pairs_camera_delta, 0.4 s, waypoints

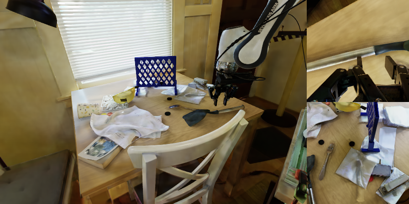R 335 6 790, 6 88 48, -100 6 1, 44. Camera 470, -6 -88 -48

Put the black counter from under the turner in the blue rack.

position x=-113 y=-40 z=+84 rotation rx=+2.1 ry=+32.9 rz=+17.2 grip=-1
